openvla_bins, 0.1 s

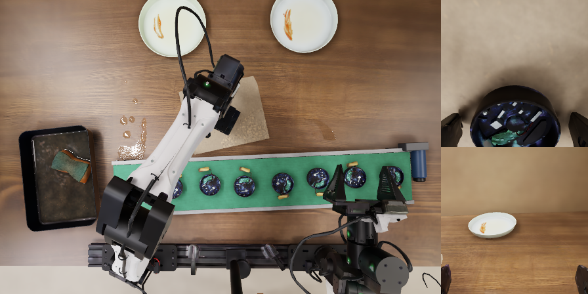R 298 50 562, 4 -100 6, 100 5 1, 94. L -20 -84 729, 0 2 100, 89 46 -1, 77. Camera 749, 0 -1 -100

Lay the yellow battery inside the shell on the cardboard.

128 128 128 128 128 128 255 129 126 124 130 129 128 211
